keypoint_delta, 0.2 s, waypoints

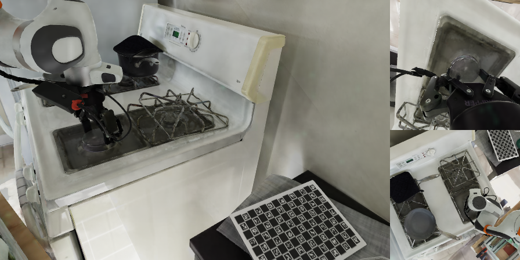R -256 405 589, 1 100 1, -82 0 57, 88. Camera 410, 2 53 85, 100 -4 0

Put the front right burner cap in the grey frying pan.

R501502501466500521530500475
